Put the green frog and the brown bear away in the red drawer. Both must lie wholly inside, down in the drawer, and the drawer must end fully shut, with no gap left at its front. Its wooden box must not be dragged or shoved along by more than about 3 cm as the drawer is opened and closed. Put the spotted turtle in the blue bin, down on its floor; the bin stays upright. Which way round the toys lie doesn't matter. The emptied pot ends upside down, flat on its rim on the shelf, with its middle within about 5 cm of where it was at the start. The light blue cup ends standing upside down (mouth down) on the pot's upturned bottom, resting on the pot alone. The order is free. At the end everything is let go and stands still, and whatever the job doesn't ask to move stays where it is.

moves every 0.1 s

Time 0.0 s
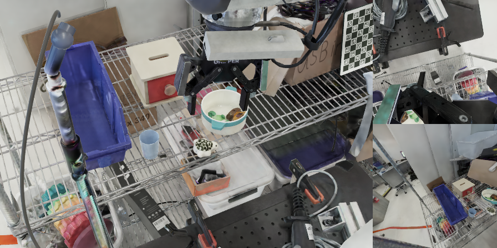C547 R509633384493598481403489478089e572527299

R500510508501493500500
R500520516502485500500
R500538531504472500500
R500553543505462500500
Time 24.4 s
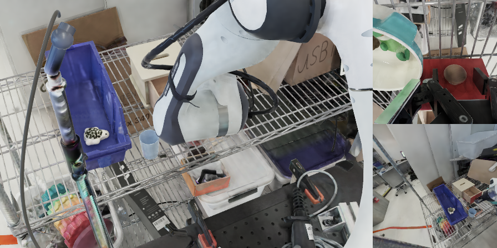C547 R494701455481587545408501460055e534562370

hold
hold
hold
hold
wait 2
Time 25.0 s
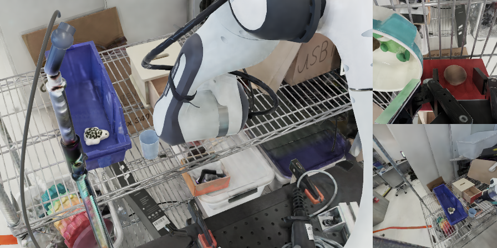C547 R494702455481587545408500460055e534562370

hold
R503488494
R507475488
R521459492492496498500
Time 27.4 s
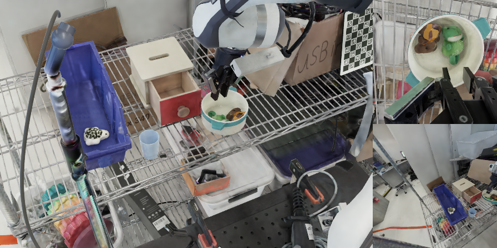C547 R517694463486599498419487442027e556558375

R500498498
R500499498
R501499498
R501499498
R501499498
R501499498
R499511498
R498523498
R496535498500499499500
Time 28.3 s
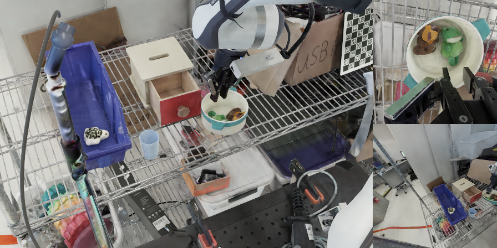C547 R517696462486599497419487442027e556559376

R494543500
R492544504
R491541507
R493529509
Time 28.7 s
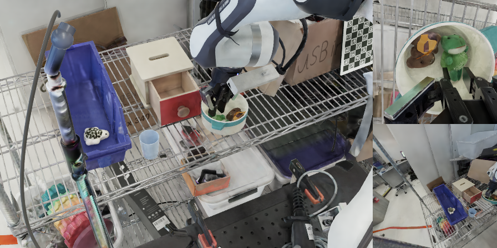C547 R516706460486599496420486442027e555564379

R495517510
R497508510
R498504509
R498503508
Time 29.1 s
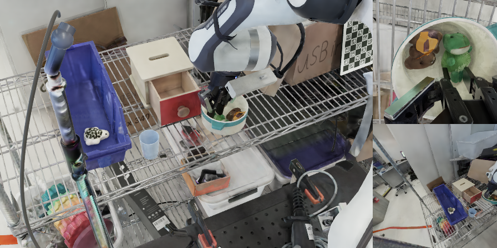C547 R515710461486599496420486442027e554567381

R498504507
R499505506
R500505504
R501503502
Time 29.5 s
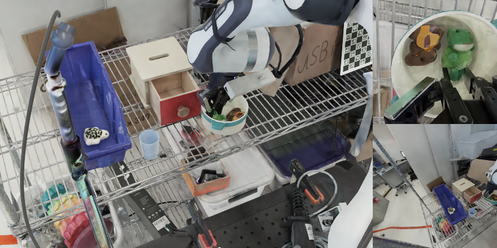C547 R514711462486599498420487441027e553568381

R501501501
hold
hold
hold
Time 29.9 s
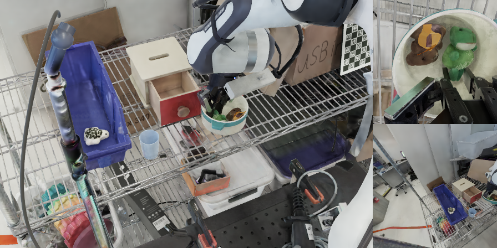C547 R515711462486599498420488441027e553568381

hold
hold
R500499499500500500473
R500499499500500500473
R500499499500500500477
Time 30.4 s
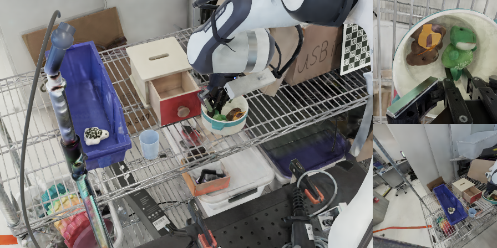C547 R515711462486599498420488441020e553568381

R500499499500500500480
R500499499500500500482
R500499499500500500482
R500499499500500500483
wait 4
R506484497
R511468495
R509444499505501501490
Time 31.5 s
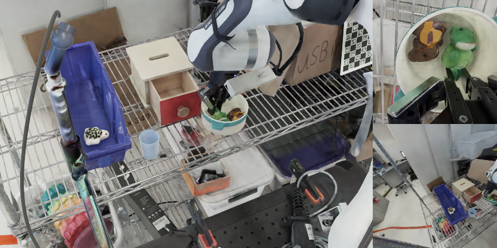C547 R515707463486599500420489441018e553565379

R505425502510502501490
R491414505519504501490
R479410506526506501490
R463424505533507501490
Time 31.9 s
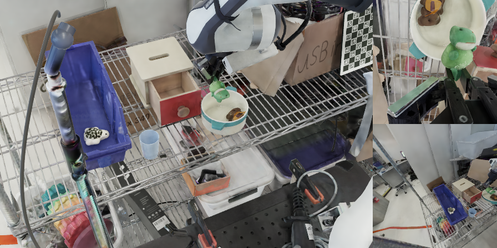C547 R513687470485597517418497443018e554554371

R456441504535508500490
R465464499526506500490
R468486502523506500490
R483497504516504500490
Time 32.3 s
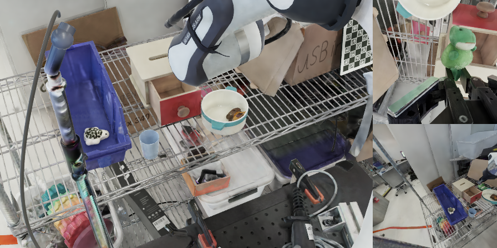C547 R499671471487587547414514450018e540548359

R481504513520505499490
R482511517519504498490
R479515519519504497490
R484514515513503497490
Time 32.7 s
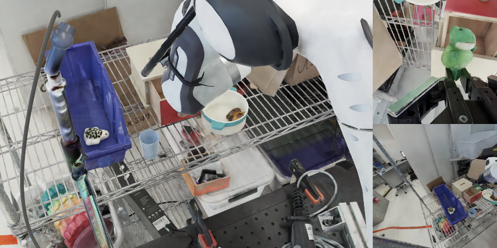C547 R492672473489577563412523458018e523554354

R491510515508502498490
R498505515505501498490
R504500516504501499490
R505499514503501499490
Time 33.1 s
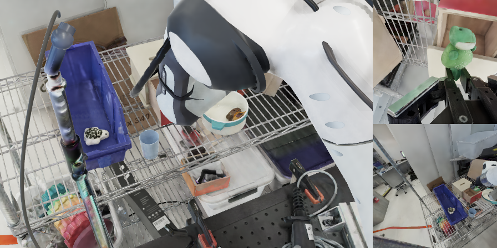C547 R490674474490574567412525459018e517559352

R503500511
R501503508
R500504505
R500503503
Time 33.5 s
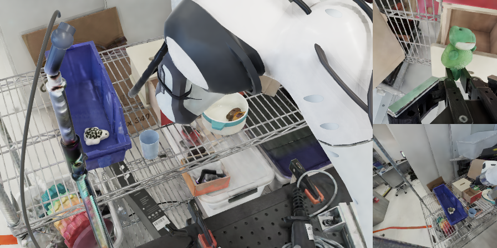C547 R490674476492573568412526461018e516560353

hold
hold
hold
R500498498
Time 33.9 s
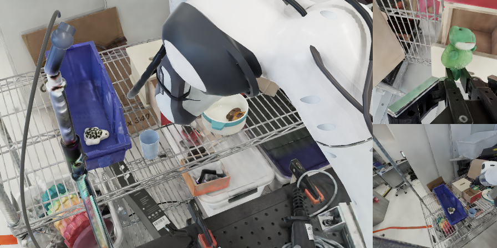C547 R490674477492573568412527461018e515561353

R500499498
R501499498
R501499498
R501499498
R501499498
R501499498
R500510498
R500521498
R500533497499500502490
R500543498
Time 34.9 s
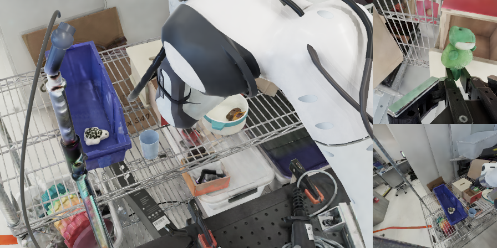C547 R490678476491573568412526460017e515563355

R500548500
R499549502501501502490
R496543504
R495538505501502503490
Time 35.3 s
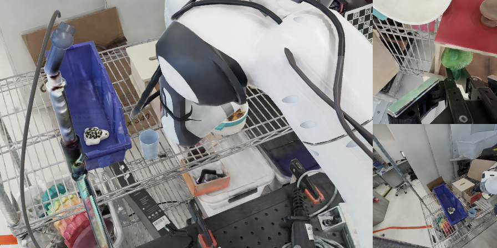C547 R492690474491573568412526460017e513570359

R494527505501502503490
R495517506501502502490
R495510505
R495506505
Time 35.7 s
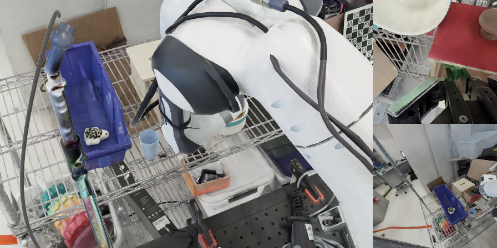C547 R492694475491573568412526460017e511575360

R495505504
R496505503
R497506502
R498505501
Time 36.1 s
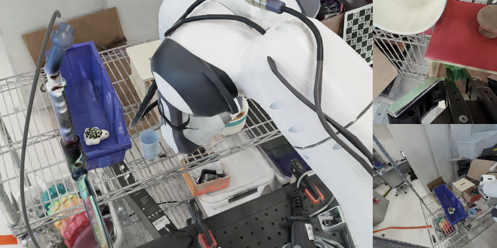C547 R491695476491572568411525461017e511576360

R499503501
hold
hold
hold
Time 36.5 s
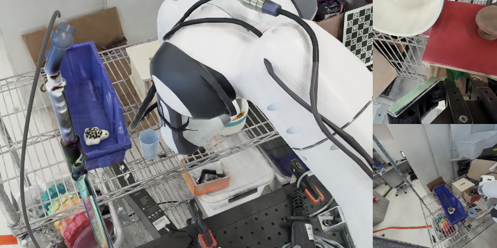C547 R490696476491572569411525462017e510577361

hold
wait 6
R501499499500499500514
R501499499499499500510
R501499499499500500510
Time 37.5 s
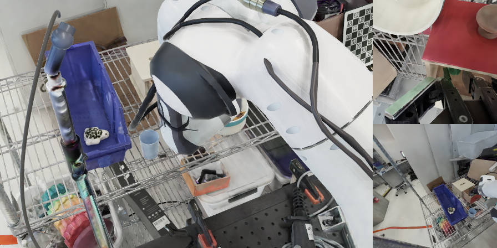C547 R490695476490572569411525462027e510577361

hold
hold
hold
R500500498
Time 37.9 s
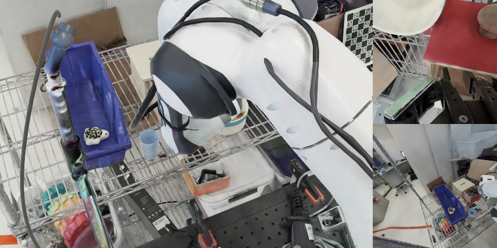C547 R490695476491572569411525462027e510577361

R500500498
R500500498
R500501497
R500501497
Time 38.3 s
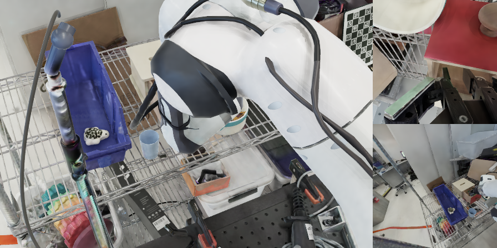C547 R490695476490572569411525461027e511576361

R500502497
R501490487
R503479478
R505457470498503500500
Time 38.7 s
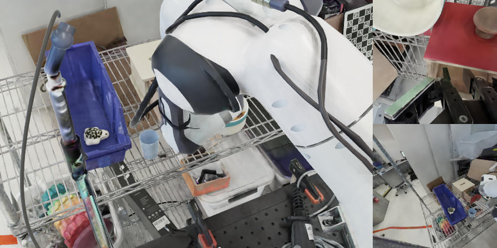C547 R491694475490573568411524462027e511574360

R507439465496506500500
R511422471491512500500
R513412478486518501500
R514408484482522502500
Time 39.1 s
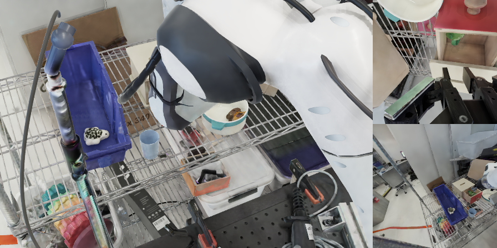C547 R493676469497577564408522468027e514558348

R513408487481525503500
R519430488478530506540
R523451492476535508540
R528493498478537510540
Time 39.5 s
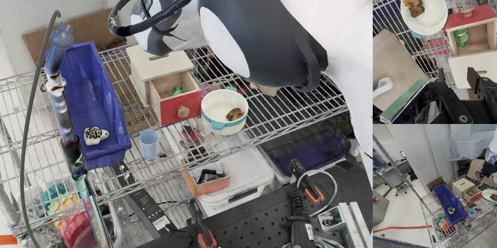C547 R502653462510592537401513494044e525543337

R531526503480537511532
R531555507483533511523
R529572510486530509513
R527580512488527508500
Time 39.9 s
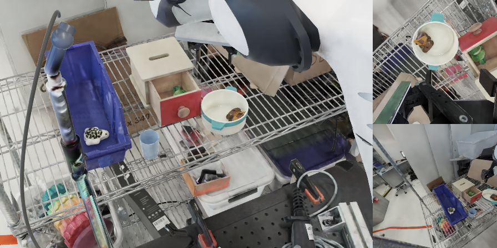C547 R513663459507599515402503521072e527545344

R525583513488526507500
R519577514490523506500
R514571516492520505500
R505557517496514503500
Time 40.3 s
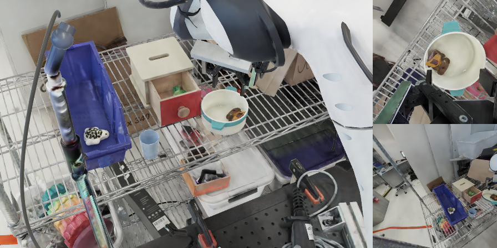C547 R523685457502600500409501542071e526555357

R498546517499509502500
R493530517501505501500
R491518517502504500500
R492510517503503500500
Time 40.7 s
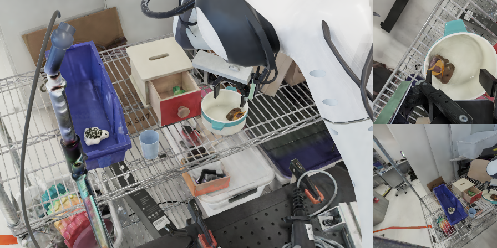C547 R524695458500600497411502546071e525561363

R493507516503503500500
R494507515503503500500
R495508514503503500500
R497508512502503500500
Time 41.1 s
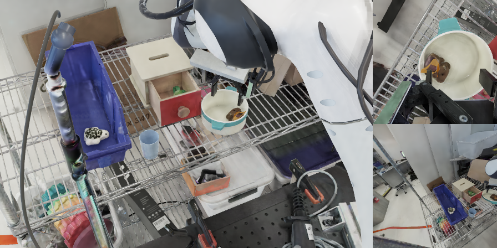C547 R523695459499600498412501547071e525561363

R499507510
R501505507
R502501505
R502499502
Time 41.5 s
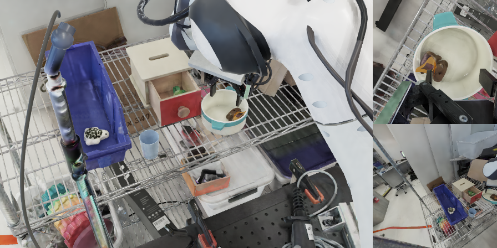C547 R522698462500600499413501549071e523564364

R501497500
R501497499
R500497498
R500498498
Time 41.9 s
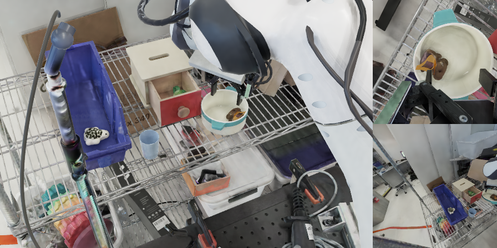C547 R522697462500600499413500549071e523565365

R499498497
R499498497
R499498497
R499498497
R499498497
R499507497
R500515497
R500524497
R501532498
R502535500501500499500
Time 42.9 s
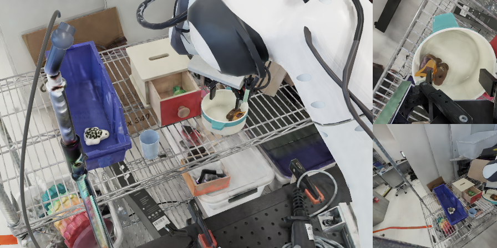C547 R522701461500600499413500550071e523566365

R503535502
R503526503
R501518504
R500511506
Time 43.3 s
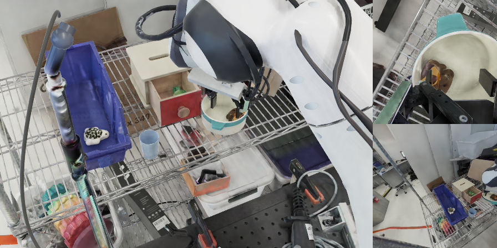C547 R523707460501600499414501550071e521569367

R499507506
R499507506
R499507506
R500507505
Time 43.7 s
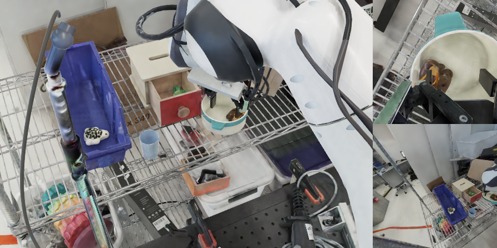C547 R522707461501600500414501550071e522570367

R501506504
R501504503
R500502501
hold
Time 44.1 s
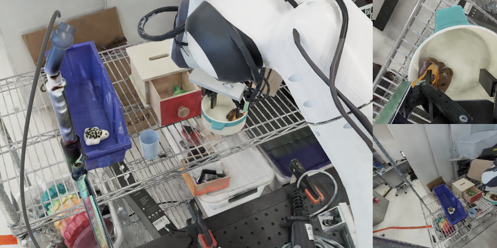C547 R523709462500600500413501550071e522571368

hold
hold
hold
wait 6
R500499499500500500460
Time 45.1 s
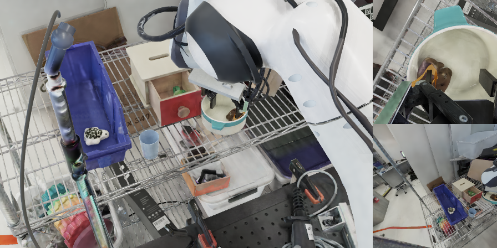C547 R523709462500600500413500549070e522571368

R500499499500500500460
R500499499500500500460
R500499499500500500460
R500499499500500500468
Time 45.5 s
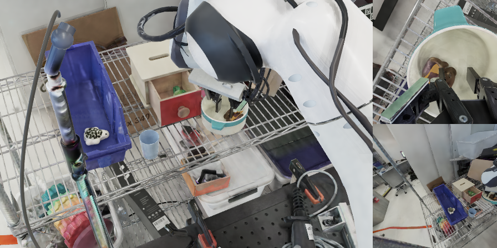C547 R523709462500600500413500549033e522571368

R500499499500500500478
R500499499499500500488
hold
hold
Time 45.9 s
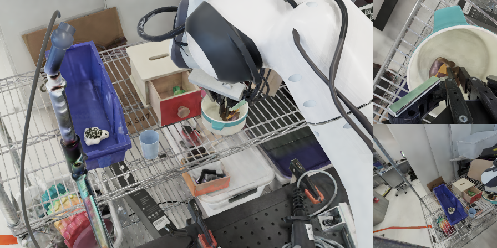C547 R523709462500600500413500549016e522571368

hold
hold
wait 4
R502491494
R503483489
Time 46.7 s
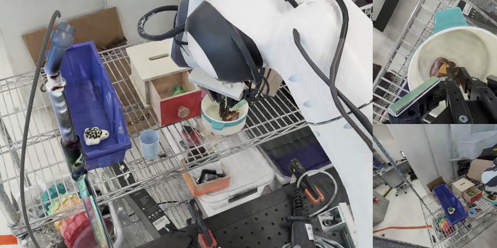C547 R522708461500600499413501550016e522570368

R504481489500495499537
R504482489500489498537
R504486491500478495534
R505490493500469493524
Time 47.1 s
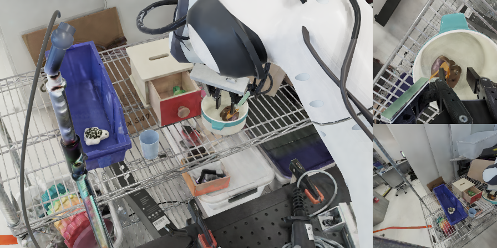C547 R522704460501600500409501542038e523567366

R505493494500463492515
R504494496500460491505
R503495497501459491500
R502495499502458492500
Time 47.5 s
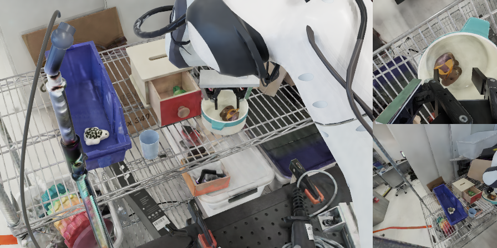C547 R523701459510599501401510499053e522565364

R501496499502458493500
R501497499502459493500
R501498499502465494500
R500498499501470495500
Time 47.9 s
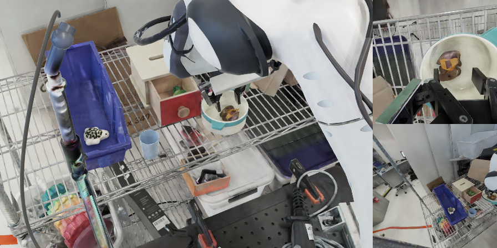C547 R524701460515599505408516466053e523564363

R500505500501479497500
R501512501502487499500
R501512501502493500500
R502510502502496500500
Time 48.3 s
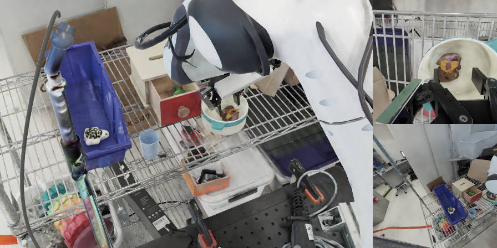C547 R524702458517598507414518451053e523563363

R501507504502497500500
R501506505502497500500
R500506505503498500500
R500506505503498500500
